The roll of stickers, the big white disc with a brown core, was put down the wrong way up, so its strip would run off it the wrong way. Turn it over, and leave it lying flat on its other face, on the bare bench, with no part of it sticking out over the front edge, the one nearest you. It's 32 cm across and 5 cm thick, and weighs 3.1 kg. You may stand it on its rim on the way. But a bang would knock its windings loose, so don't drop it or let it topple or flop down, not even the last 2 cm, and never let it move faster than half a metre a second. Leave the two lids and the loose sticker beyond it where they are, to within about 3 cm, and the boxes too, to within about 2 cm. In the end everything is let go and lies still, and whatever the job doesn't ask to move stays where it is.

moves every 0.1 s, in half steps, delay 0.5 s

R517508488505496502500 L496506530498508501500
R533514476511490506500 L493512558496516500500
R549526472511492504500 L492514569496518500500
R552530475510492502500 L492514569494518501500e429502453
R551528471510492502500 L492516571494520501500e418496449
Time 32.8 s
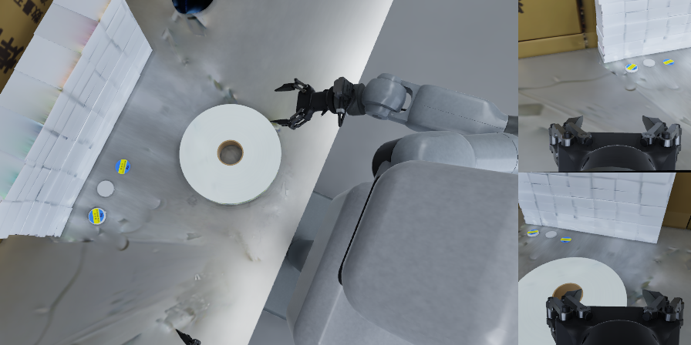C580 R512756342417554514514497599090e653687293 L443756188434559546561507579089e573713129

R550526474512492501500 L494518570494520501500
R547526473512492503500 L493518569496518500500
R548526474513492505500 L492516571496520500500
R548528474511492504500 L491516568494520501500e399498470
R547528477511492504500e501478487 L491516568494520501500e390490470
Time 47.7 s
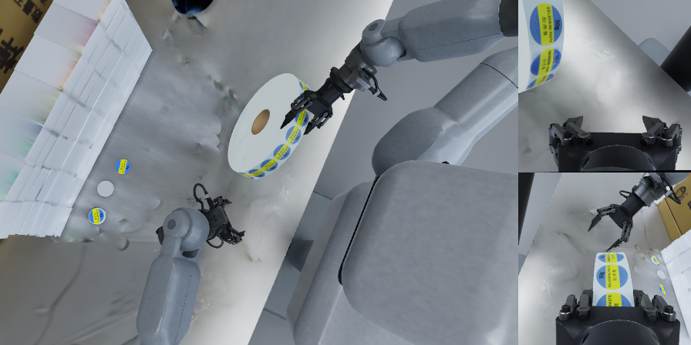C580 R520744320438558447422450536051e624630338 L486781264534592519541504409090e445699169

R437482511490512487490
R437484517488514488490
R430486525486522484490
R446488517490516491490
R452492519489518494490e487548521
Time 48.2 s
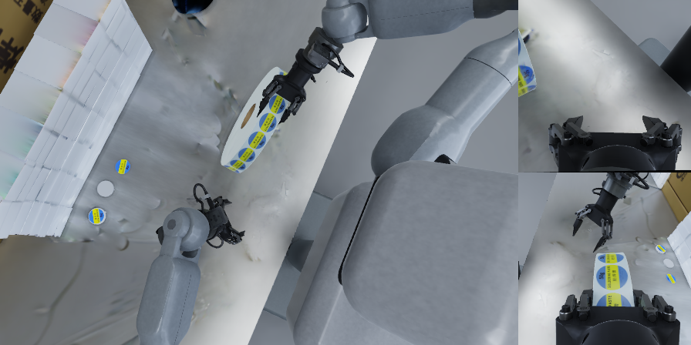C580 R504739326448565444416471546051e618636347 L486781264534592519541504409090e445699169

R450494531485526487490e486554522
R445494538483530486490
R447496539484530488490
R449494542482530488490
R450494546480530489490
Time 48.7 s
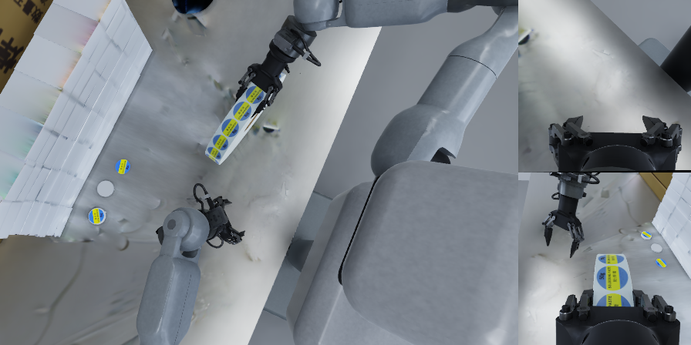C580 R491737332447567447422487562050e612647355 L486781264534592519541504409090e445699169

R458496554479532492490
R464498556479532492490
R471502559479532492490
R477504561478532495490
R488508562479532496490
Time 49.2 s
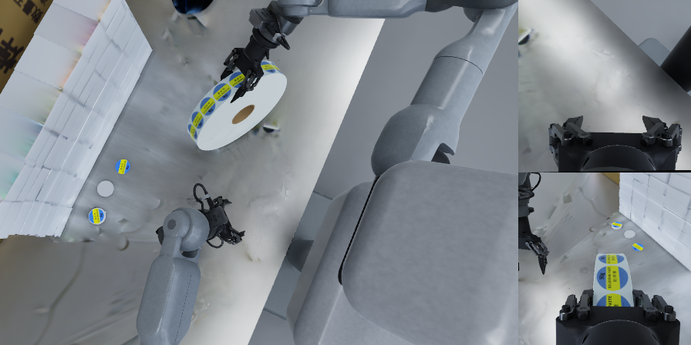C580 R480737344443568453443508582050e608658359 L486781264534592519541504409090e445699169

R495510563479532496490
R506512563479532496490
R514514566478532499490
R523516562478532499490
R530520561478532499490
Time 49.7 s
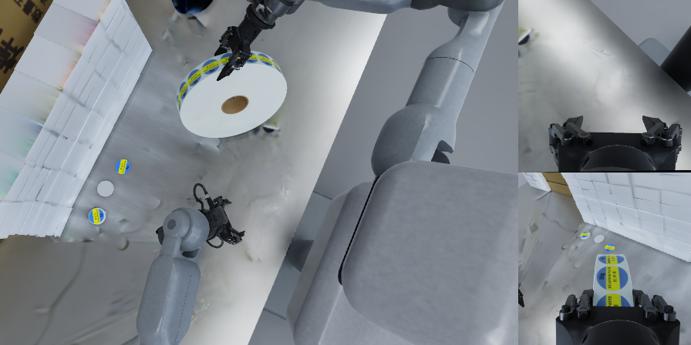C580 R474739360435564460471528592050e605663361 L486781264534592519541504409090e445699169

R520510535487518501490
R525512532487518501490
R534518542482524504490
R528516533486518502490
R531516530486518504490
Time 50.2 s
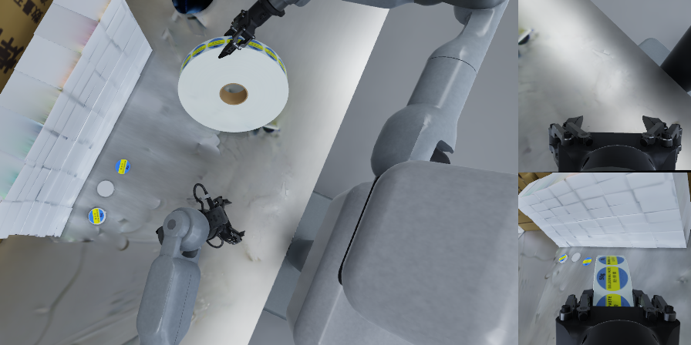C580 R478743377426559468500547588050e606661361 L486781264534592519541504409090e445699169

R540522535483524506490
R537520529486518502490
R537520525486516504490
R545526528484522507490
R542524525485518507490
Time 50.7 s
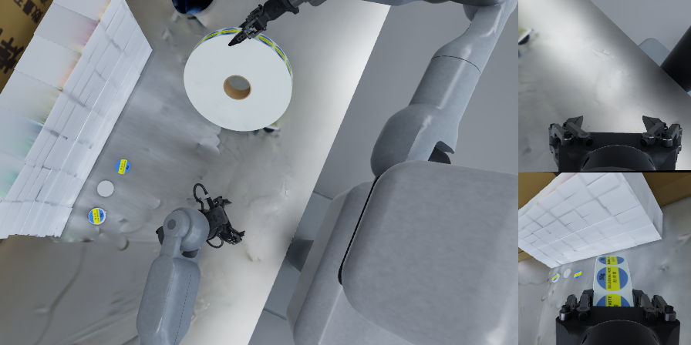C580 R485748386420554475515558580050e607657360 L486781264534592519541504409090e445699169

R544524520485516507490
R546528519484520509490
R543528518484518509490
R522514510492508506490
R516510506494506505490
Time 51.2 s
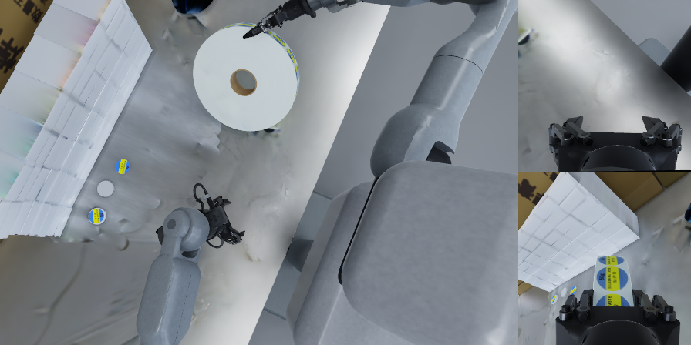C580 R495754393414548483526569567050e607655359 L486781264534592519541504409090e445699169

R516510506492508508490
R516512506492508508490
R511508504494506507490
R508504503496504506490
R505502502498504505490
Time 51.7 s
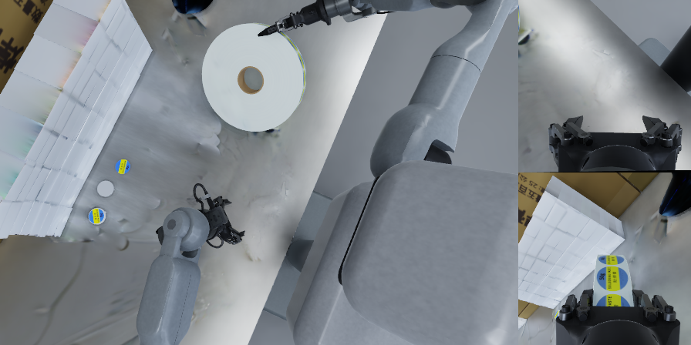C580 R506762398410542490531578554050e606656360 L486781264534592519541504409090e445699169

R503500503498502505490
R503500503498502505490
R503500503496502506490
R503500503498504505490
R499496503
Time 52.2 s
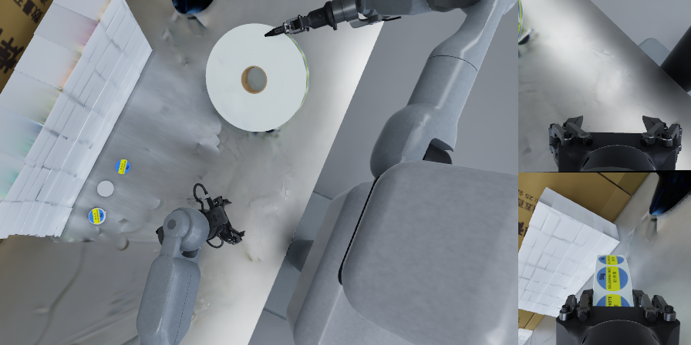C580 R511766399408539494532582547050e605659361 L486781264534592519541504409090e445699169

R494492501
R494490501
R494490501
R494490501
R494490501
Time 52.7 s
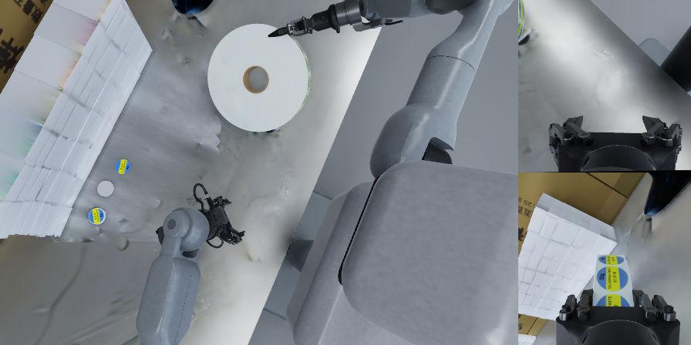C580 R513768400407537496531584544051e604661362 L486781264534592519541504409090e445699169

R494490501
R494492501
R494492501
R501500502497502503514
R506508504494504505505
R514522507495504504511
R518530507498506501500
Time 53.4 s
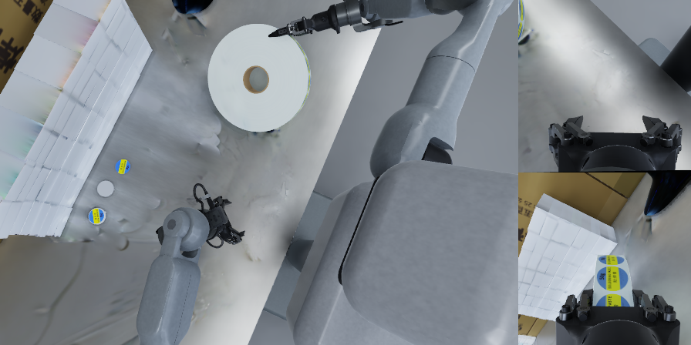C580 R513768400407537496531584544051e604661362 L486781264534592519541504409090e445699169

R518534505500508500512
R519536504500506500508
R519540503497506499514
R517544503497506499509
R512548503498504501513
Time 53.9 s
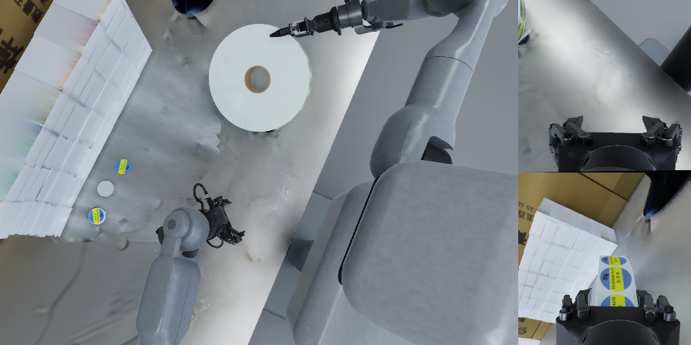C580 R514770400406534497530586542062e603664362 L486781264534592519541504409090e445699169

R511552506500502500507
R510558507
R508560508
R505556506
R504552505
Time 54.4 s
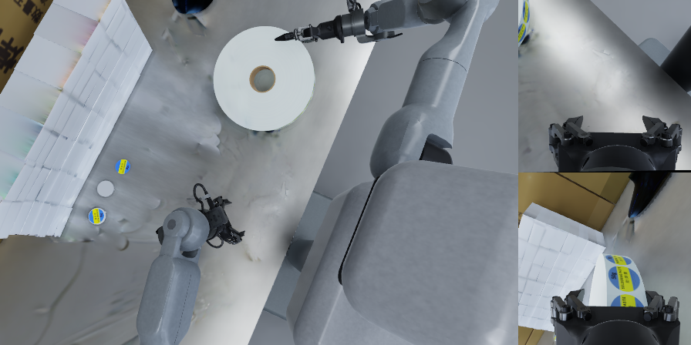C580 R519779402406534502532586540084e601670363 L486781264534592519541504409090e445699169

R502540504
R501532502
R500522500
R500516500
R501512502
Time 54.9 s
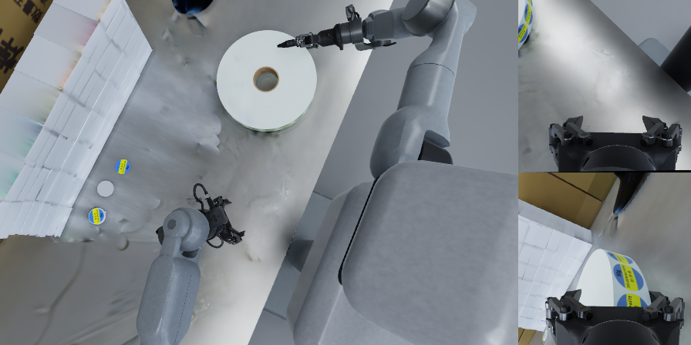C580 R521792403406535503533585540091e598682363 L486781264534592519541504409090e445699169

R502510504
R505512506
R511514510
R518514516
R522516521
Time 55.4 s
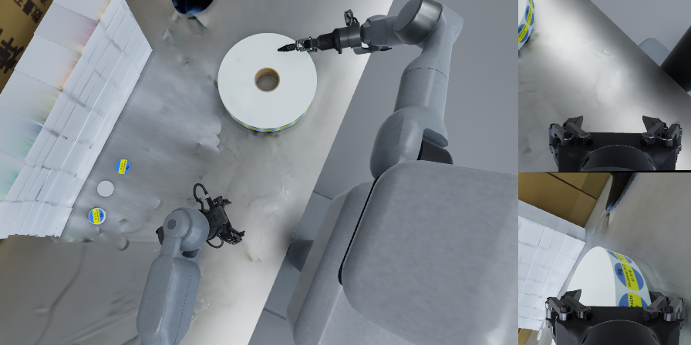C580 R521799404406534503532586540091e596691362 L486781264534592519541504409090e445699169

R527518525
R526518524
R528518523499502494500
R527518521499502494500
R527516521501500493500
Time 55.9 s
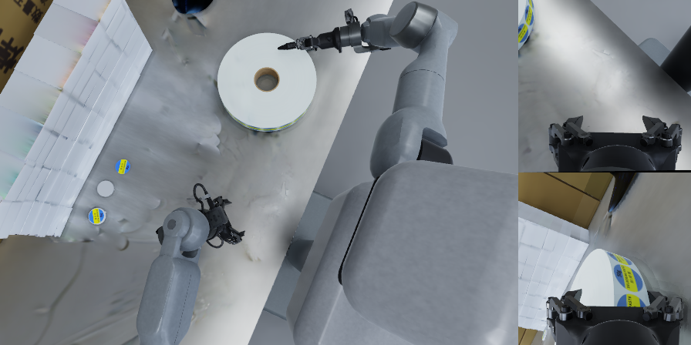C580 R522799406405532502530587539090e595695361 L486781264534592519541504409090e445699169

R525518511
R528504514e510510493
R530488519e514494498
R532446527
R533420525
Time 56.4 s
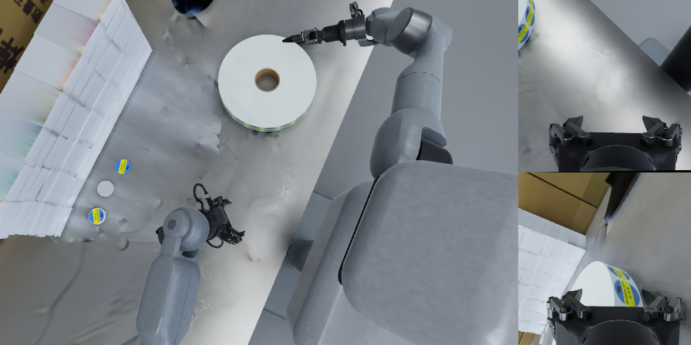C580 R525799412405532503530586540089e594698360 L486781264534592519541504409090e445699169

R529404520
R527402516
R521446508
R517492503
R510518493498502495500
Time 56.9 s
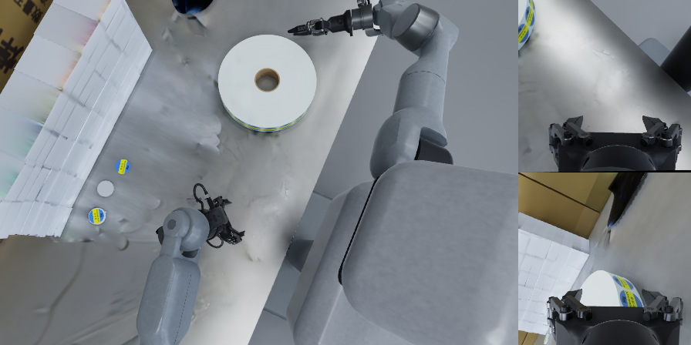C580 R529793416405532502530587540089e596696360 L486781264534592519541504409090e445699169

R510520493496502495500
R511520495498500495500
R512520497498500495500
R506516495
R505510496
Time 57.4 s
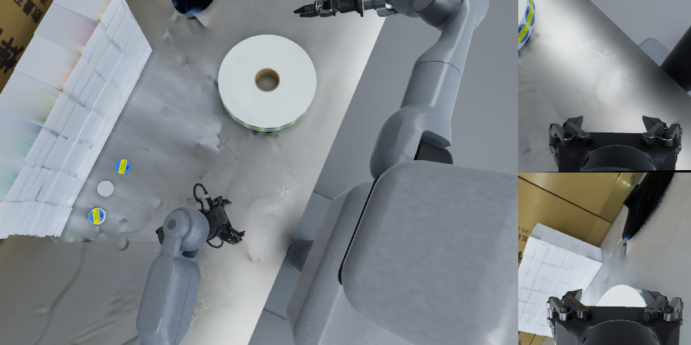C580 R532772420405532503530586541089e601676363 L486781264534592519541504409090e445699169

R502506499
R502504499
hold
hold
hold
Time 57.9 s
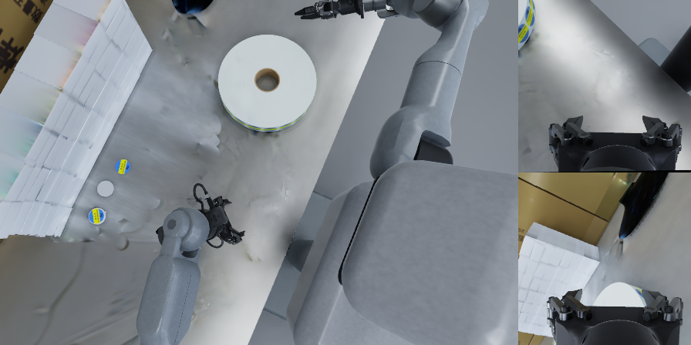C580 R533774420406533503532586540089e601677363 L486781264534592519541504409090e445699169

hold
hold
hold
hold
hold
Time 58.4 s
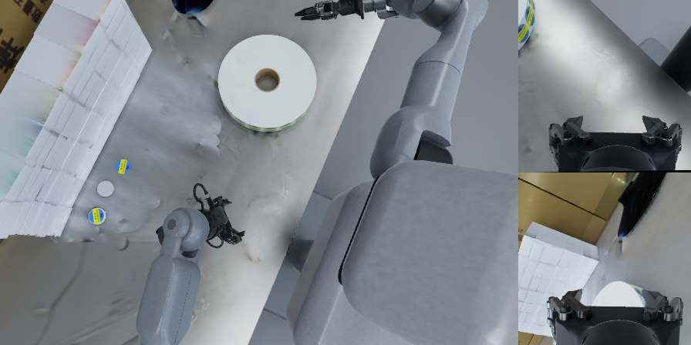C580 R533775419406533503532586539089e601677363 L486781264534592519541504409090e445699169

hold
hold
hold
hold
hold
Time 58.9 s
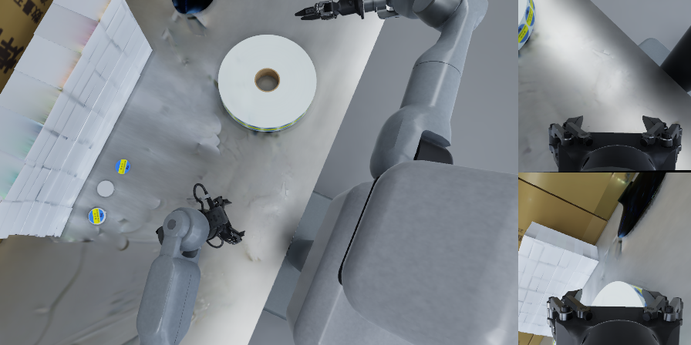C580 R533775419406534503532586539089e601677363 L486781264534592519541504409090e445699169

hold
hold
hold
hold
hold
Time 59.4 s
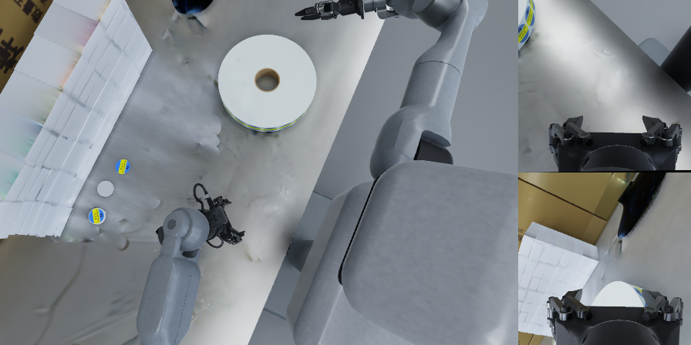C580 R533775419406534503532586539089e601677363 L486781264534592519541504409090e445699169

done
